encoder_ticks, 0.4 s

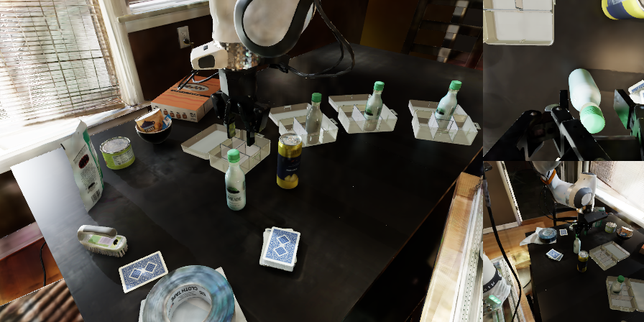R joints -30 20 34 -127 -18 143 -72, 549 41 180, 0 1 -100, -100 1 0, 51. Camera 195 495 546, 49 -63 -60, -80 -60 -3
1709,2279,2432,607,1847,3669,1228,51

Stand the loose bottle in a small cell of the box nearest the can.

1731,2255,2446,600,1857,3658,1273,56
